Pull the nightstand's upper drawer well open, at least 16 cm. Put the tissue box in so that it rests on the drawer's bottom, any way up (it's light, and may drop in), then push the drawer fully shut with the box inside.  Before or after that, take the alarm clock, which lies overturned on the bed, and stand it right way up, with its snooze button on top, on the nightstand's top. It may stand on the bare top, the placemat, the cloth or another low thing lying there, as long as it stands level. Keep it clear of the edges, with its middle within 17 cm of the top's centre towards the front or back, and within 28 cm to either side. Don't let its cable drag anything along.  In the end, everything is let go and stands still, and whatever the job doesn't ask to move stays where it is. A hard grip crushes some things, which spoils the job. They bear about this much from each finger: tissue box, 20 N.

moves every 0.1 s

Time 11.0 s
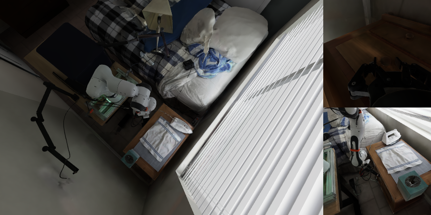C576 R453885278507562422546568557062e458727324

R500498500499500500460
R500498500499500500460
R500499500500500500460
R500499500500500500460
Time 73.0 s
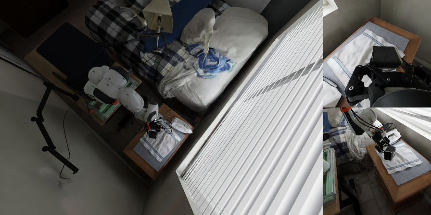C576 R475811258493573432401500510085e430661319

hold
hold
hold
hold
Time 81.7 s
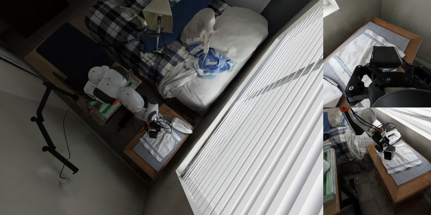C576 R475811259494573432400500509085e430661320

R509515516
R507514513
R506516510
R506515507
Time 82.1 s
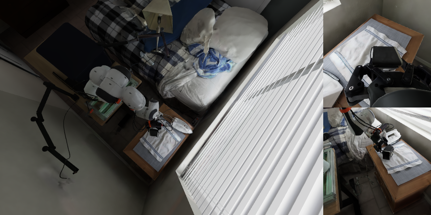C576 R477814263495573432400500508085e432662321

R506515505
R506513503
R506513501
R506514501
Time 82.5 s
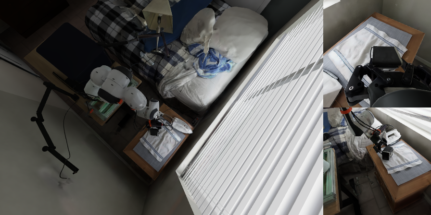C576 R477816265494574432400500508085e434663320

R506515501
R506516501
R506514501
R506511500
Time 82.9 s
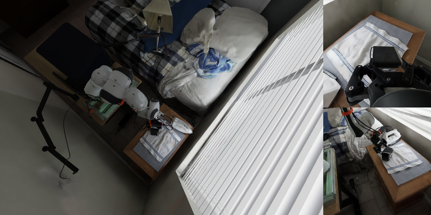C576 R477818265494574433400500509085e435665320

R506509499
R506507499
R505506499
R502505500
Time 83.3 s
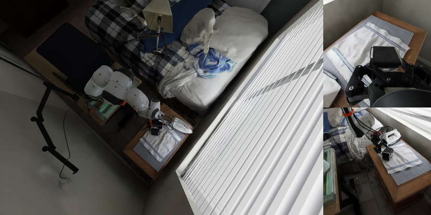C576 R479820265494572431400499509085e437667320

R500503500
hold
hold
hold
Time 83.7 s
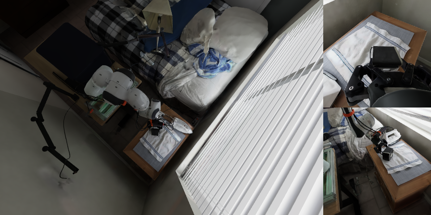C576 R479820265493572431400500509085e437667319

hold
hold
hold
hold
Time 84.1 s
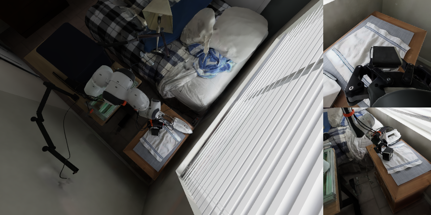C576 R479820265493572431400500510085e437667319

hold
hold
hold
hold
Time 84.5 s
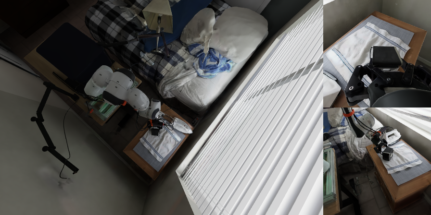C576 R479820265493572431400500510085e437667319

hold
hold
hold
hold
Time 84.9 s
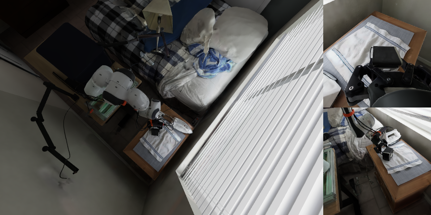C576 R479820265493572431400500510085e437667319

hold
hold
hold
hold
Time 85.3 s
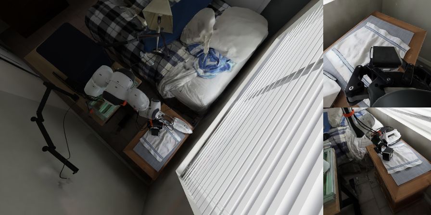C576 R479820265493572431400500510085e437667319

hold
hold
hold
hold
